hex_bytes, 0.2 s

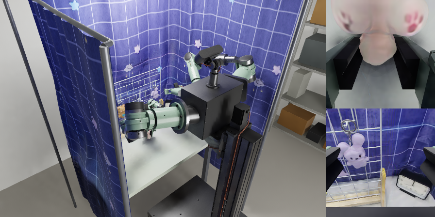R 50 891 1563, -47 33 82, 87 -1 50, 75. L -112 1228 1424, -8 99 12, 86 1 51, 31. Camera 1265, 0 56 83, 100 0 0

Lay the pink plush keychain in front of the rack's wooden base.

8008008008008008000007ED80B887800800800C4D
